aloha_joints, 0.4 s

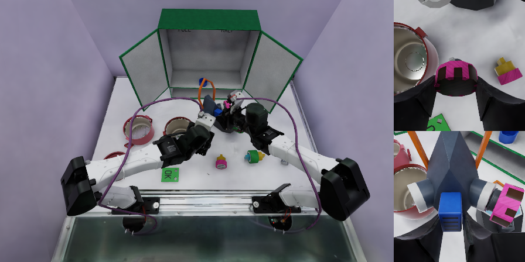R joints 30 75 44 16 -12 2, 340 -60 192, 70 66 -27, 66 -75 -10, 24. L joints -61 77 57 -23 -27 -17, 234 24 164, 70 -36 -62, -49 -87 -6, 52. Camera -107 37 850, 49 0 -87, -1 -100 0
[-1.063, 1.342, 1.000, -0.400, -0.463, -0.305, 0.63, 0.531, 1.313, 0.771, 0.274, -0.207, 0.042, 0.29]

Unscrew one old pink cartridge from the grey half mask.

[-1.111, 1.447, 1.106, -0.616, -0.371, 0.171, 0.14, 0.531, 1.313, 0.771, 0.273, -0.207, 0.042, 0.00]
